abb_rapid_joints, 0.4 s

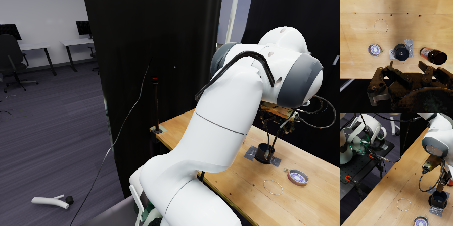R joints 8 28 2 -95 -2 124 6, 665 117 179, 0 -1 -100, -8 100 -1, 88. Camera -148 -168 722, 47 71 -53, 83 -55 0
MoveAbsJ [8.4,27.8,2.0,-95.4,-2.1,123.7,6.0], vmax, fine, tool0;
g_MoveTo 88.0;

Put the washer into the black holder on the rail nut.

MoveAbsJ [8.4,28.3,2.1,-94.5,-1.7,123.3,5.7], vmax, fine, tool0;
g_MoveTo 87.9;
